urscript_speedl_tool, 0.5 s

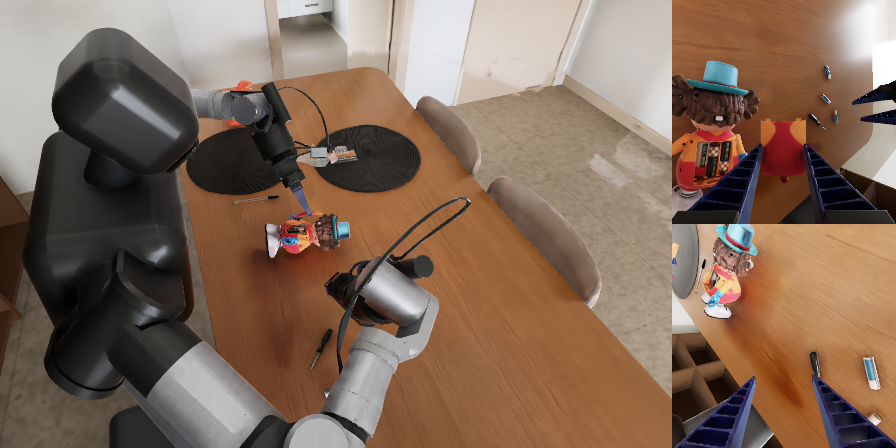R 3 779 521, -28 78 56, 68 57 -46, 61. L -75 743 769, 47 73 -49, 14 -61 -78, 45. Camera 931, -1 72 70, 100 1 0

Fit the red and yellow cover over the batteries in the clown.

speedl(in_tool([-0.048, 0.029, 0.017, -0.56, -0.28, -0.34]), a=5) # right
rq_move(103) # right
speedl(in_tool([-0.024, -0.071, -0.037, 0.46, -0.13, 0.26]), a=5) # left
rq_move(170) # left
